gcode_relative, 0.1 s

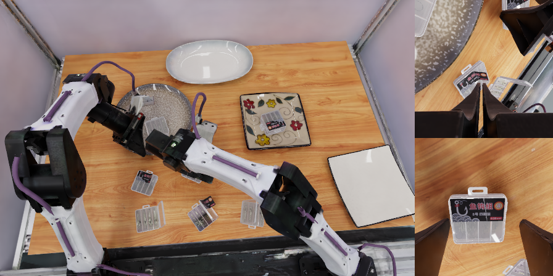R 288 69 24, 34 -22 -91, -40 -91 7, 87. L 328 223 79, -21 -65 -73, -44 -61 66, 0. Camera 50 43 795, 40 -1 -91, -2 -100 0

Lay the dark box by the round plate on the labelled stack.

T1 G91 G1 X-0.4 Y-0.3 Z-1.4 A-0.2 B-0.2 C-0.1 S87.4
